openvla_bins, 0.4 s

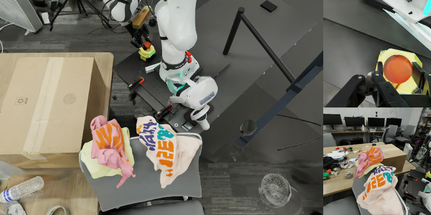R -80 -342 1299, 50 56 66, -39 83 -40, 42. Camera 1093, 0 -45 -89

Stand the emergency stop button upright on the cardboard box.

116 112 83 128 126 122 7
